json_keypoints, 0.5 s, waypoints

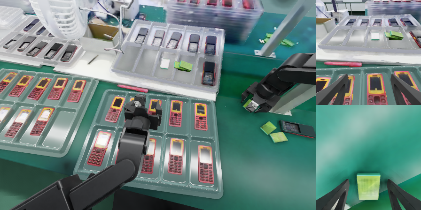R 513 -367 13, 0 1 -100, 75 66 0, 61. L 474 60 109, 95 -16 -26, -17 -99 0, 70. Base. Camera 217 26 529, 50 0 -86, 0 -100 0
{"right": {"points": [513.8, -368.5, 133.5, 482.7, -394.2, 13.3, 543.7, -340.2, 13.6]}, "left": {"points": [359.5, 79.5, 140.0, 466.3, 15.8, 109.2, 481.4, 104.3, 109.4]}, "base": [0.0, 0.0, 0.000]}

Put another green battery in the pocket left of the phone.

{"right": {"points": [513.5, -369.7, 132.3, 498.6, -383.4, 12.2, 529.1, -356.0, 12.3]}, "left": {"points": [359.8, 79.5, 140.2, 466.5, 15.7, 109.3, 481.6, 104.4, 109.4]}}
